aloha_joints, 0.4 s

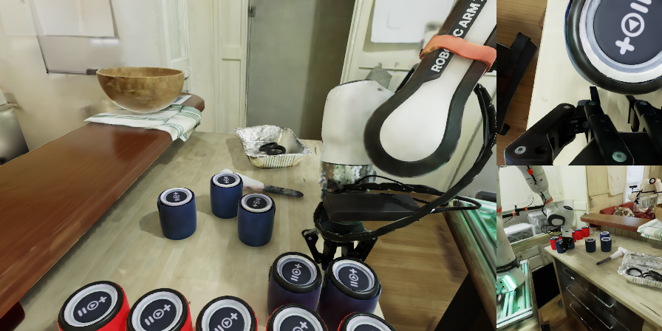R joints 11 15 16 -146 34 157 55, 371 229 36, -15 26 -95, 87 50 0, 23. Camera 372 624 440, 38 -80 -45, -89 -45 4
[0.194, 0.268, 0.280, -2.555, 0.589, 2.741, 0.957, 0.27]

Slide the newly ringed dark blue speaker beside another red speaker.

[0.191, 0.254, 0.280, -2.564, 0.585, 2.735, 0.959, 0.26]
